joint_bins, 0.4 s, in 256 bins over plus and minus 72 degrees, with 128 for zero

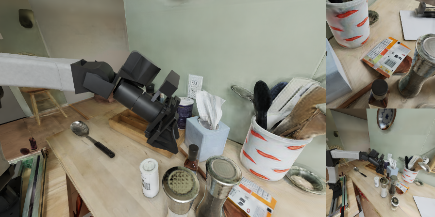R joints -30 109 101 -29 16 11, 432 -298 158, 52 -63 -58, -76 -65 2, 53. Camera 233 -485 414, 57 67 -48, 76 -65 -1

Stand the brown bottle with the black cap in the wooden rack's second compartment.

127 137 136 129 129 129 187
